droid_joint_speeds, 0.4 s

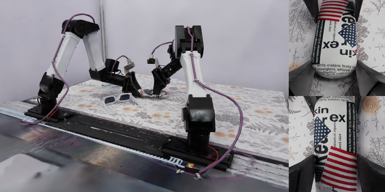R joints 26 145 124 -62 -49 -72, 405 14 36, -25 72 -65, 96 25 -10, 61. L joints -11 123 45 54 58 21, 384 89 19, 30 -93 -20, -95 -31 -1, 59. Camera -578 -427 383, 84 43 -33, 46 -89 0

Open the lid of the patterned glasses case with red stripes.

[0.03, -0.54, -0.97, 0.99, 0.11, 0.02, 0.76, 0.00, -0.01, -0.01, -0.01, 0.02, 0.01, 0.37]
